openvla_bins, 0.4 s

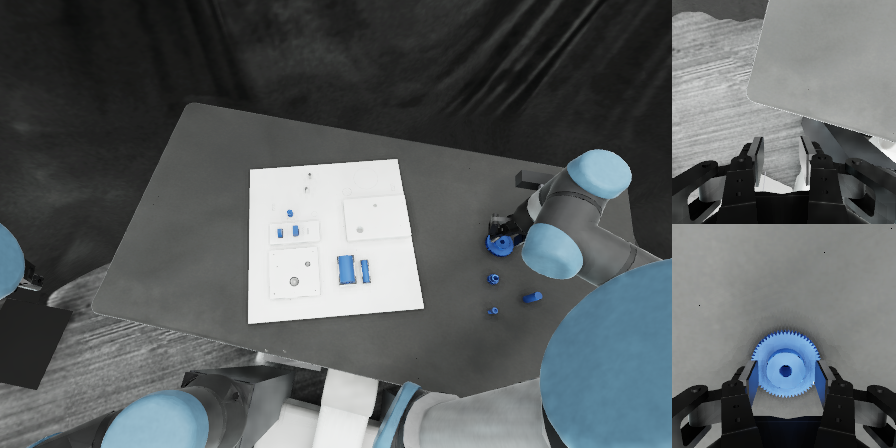R 386 32 760, -1 37 93, 98 17 -6, 44. L -468 86 494, 0 38 93, 100 -8 4, 29. Camera 758, 0 -37 -93

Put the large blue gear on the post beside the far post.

128 129 131 128 128 128 133 128 128 128 128 128 128 87
